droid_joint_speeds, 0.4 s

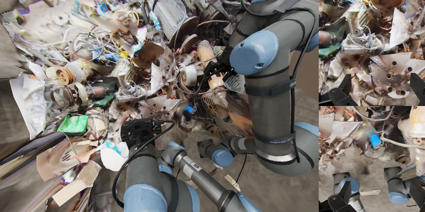R joints -70 -110 -49 -135 102 24, 490 -117 438, -45 6 -89, -14 -99 0, 88. L joints -45 -53 -107 -87 70 41, 372 264 455, 51 1 -86, -2 -100 -3, 88. Camera 385 222 913, 7 -10 -99, -18 -98 9

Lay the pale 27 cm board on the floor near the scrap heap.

[0.00, 0.01, -0.01, 0.01, 0.00, 0.01, 0.00, -0.02, 0.01, -0.01, 0.00, 0.00, 0.00, 0.00]
